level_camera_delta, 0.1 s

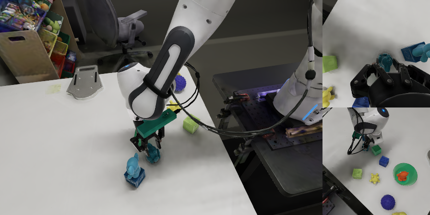R -34 676 393, 21 93 -30, -79 -1 -61, 53. Camera 726, 0 74 67, 100 0 0

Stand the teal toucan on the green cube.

R497500501502500502459
